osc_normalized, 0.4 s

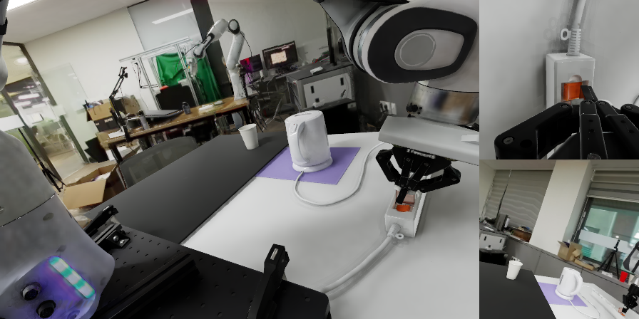R 450 -383 68, 2 30 -95, 12 95 30, 0. Camera -13 -417 381, 70 62 -35, 55 -79 -28

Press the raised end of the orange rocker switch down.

[-0.001, 0.001, -0.066, -0.011, -0.001, 0.004, 0.99]
